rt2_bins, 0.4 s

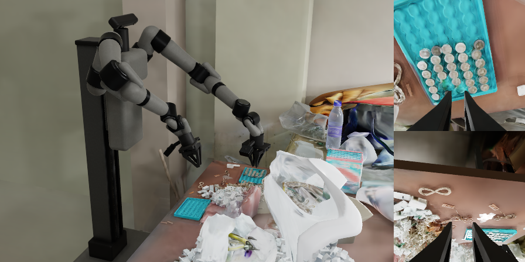R 351 -90 75, 42 5 -91, -11 99 0, 21. L 550 51 44, -1 0 -100, -97 23 1, 13. Camera 927 -1648 819, -33 88 -34, 94 35 0

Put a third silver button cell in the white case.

0 128 128 128 128 128 128 193 128 129 122 128 128 128 218
